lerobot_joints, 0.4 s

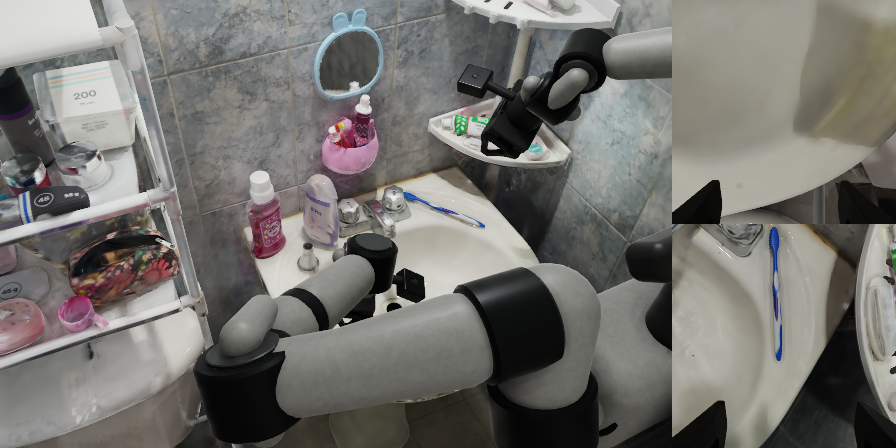R joints -126 40 -109 -99 115 41 10, 431 -130 279, 52 1 -86, 52 -80 31, 54. L joints -66 71 -82 -134 -23 32 -64, 346 177 84, 13 7 -99, -89 44 -9, 48. Camera -175 434 891, 63 -29 -72, -42 -91 0
{"right_j1.pos": -126.4, "right_j2.pos": 40.3, "right_j3.pos": -109.4, "right_j4.pos": -99.2, "right_j5.pos": 114.6, "right_j6.pos": 41.1, "right_j7.pos": 10.2, "right_grip.pos": 60, "left_j1.pos": -66.0, "left_j2.pos": 70.7, "left_j3.pos": -82.0, "left_j4.pos": -134.1, "left_j5.pos": -22.8, "left_j6.pos": 32.3, "left_j7.pos": -64.4, "left_grip.pos": 54}

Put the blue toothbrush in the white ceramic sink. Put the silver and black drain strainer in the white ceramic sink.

{"right_j1.pos": -120.2, "right_j2.pos": 31.2, "right_j3.pos": -113.3, "right_j4.pos": -92.0, "right_j5.pos": 115.8, "right_j6.pos": 36.6, "right_j7.pos": 9.3, "right_grip.pos": 62, "left_j1.pos": -68.7, "left_j2.pos": 69.3, "left_j3.pos": -80.4, "left_j4.pos": -128.6, "left_j5.pos": -31.6, "left_j6.pos": 14.4, "left_j7.pos": -65.4, "left_grip.pos": 55}
